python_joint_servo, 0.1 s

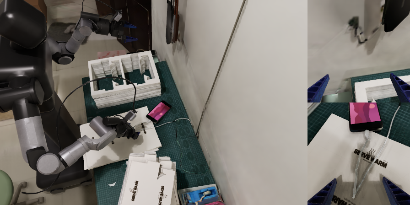R joints -9 -61 19 -112 -56 46 -91, 402 -262 56, 54 34 -77, 53 -85 0, 76. L joints -23 12 11 -128 17 69 91, 537 212 310, 95 -16 -27, -16 -99 1, 103. Camera 366 -827 1201, 14 52 -84, 96 -26 0
right.servo_j([-0.151, -1.064, 0.338, -1.957, -0.969, 0.810, -1.596])
right.gripper.move(0.076)
left.servo_j([-0.400, 0.201, 0.191, -2.240, 0.292, 1.204, 1.589])
left.gripper.move(0.103)

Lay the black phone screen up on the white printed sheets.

right.servo_j([-0.151, -1.065, 0.338, -1.957, -0.969, 0.810, -1.595])
right.gripper.move(0.103)
